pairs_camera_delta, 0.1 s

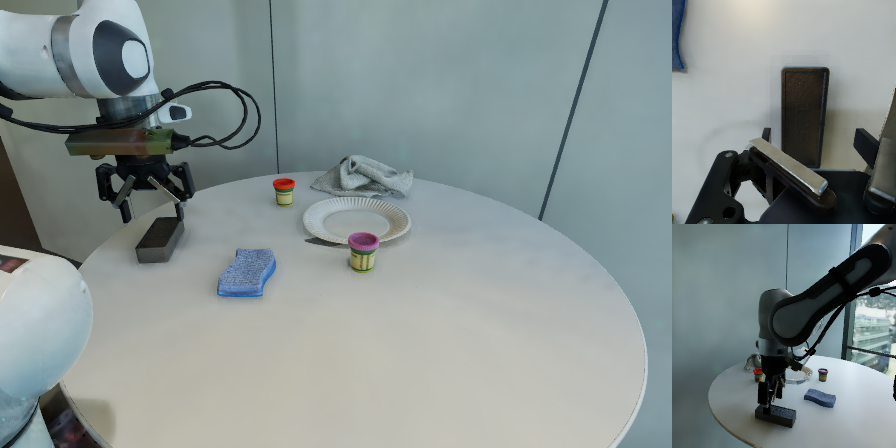R -327 -5 667, -2 90 44, -99 4 -12, 87. Camera 346, 3 -90 -44

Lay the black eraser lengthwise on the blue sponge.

position x=+3 y=+3 z=-1 rotation rx=+0.2 ry=-0.1 rz=-0.1 grip=+1
